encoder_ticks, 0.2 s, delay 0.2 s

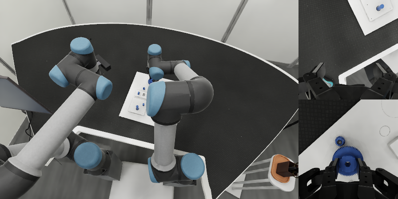R joints -170 -64 101 -127 -90 60, 569 -17 66, 0 0 -100, -78 -63 0, 31. L joints -203 -116 117 -89 -90 17, 326 259 295, -3 2 -100, -64 -77 0, 85. Camera -124 -36 1061, 47 2 -88, 9 -100 2
109,1322,3195,606,1028,2736,31,-261,726,3376,1039,1028,2240,85

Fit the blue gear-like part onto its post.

109,1326,3199,598,1028,2704,0,-261,726,3376,1039,1028,2240,85
